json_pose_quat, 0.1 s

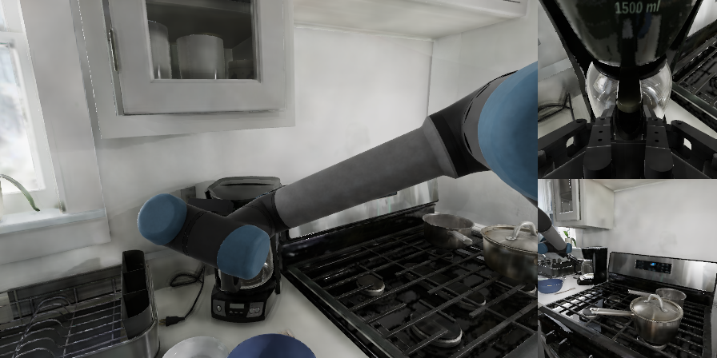R 651 460 184, 60 -54 -59, -66 -75 0, 27. Camera 28 647 497, 88 -42 -21, -44 -90 -4
{"arm": {"position": [0.651, 0.460, 0.184], "rotation": [0.162, 0.833, -0.315, 0.424], "gripper": 0.027}}

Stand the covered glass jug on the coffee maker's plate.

{"arm": {"position": [0.662, 0.457, 0.179], "rotation": [0.161, 0.834, -0.316, 0.423], "gripper": 0.000}}
